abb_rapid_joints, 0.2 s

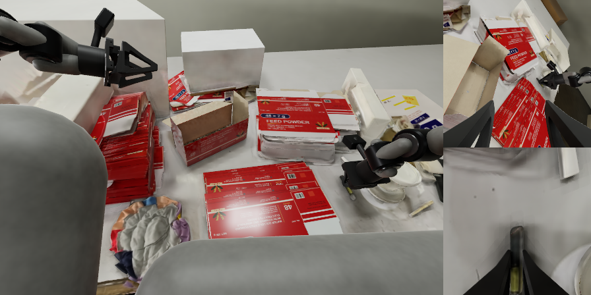R joints -79 56 -114 -87 108 17 10, 403 -325 13, 28 2 -96, 8 -100 0, 11. L joints -24 62 3 -107 88 67 -39, 533 202 297, 31 -88 -35, -56 -47 68, 49. Torso joints 676. Base. Camera 59 61 543, 68 -4 -73, -4 -100 1
T_ROB_R: MoveAbsJ [-78.7,55.8,-114.2,-86.6,108.0,17.3,9.7], vmax, fine, tool0;
T_ROB_R: g_MoveTo 10.6;
T_ROB_L: MoveAbsJ [-23.9,61.6,3.3,-106.5,87.7,66.9,-38.6], vmax, fine, tool0;
T_ROB_L: g_MoveTo 48.7;
Set_torso [675.8];
Set_base [0.0,0.0,0.0];

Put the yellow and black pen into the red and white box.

T_ROB_R: MoveAbsJ [-79.1,56.0,-114.3,-86.9,108.1,17.8,9.7], vmax, fine, tool0;
T_ROB_R: g_MoveTo 0.0;
T_ROB_L: g_MoveTo 49.2;
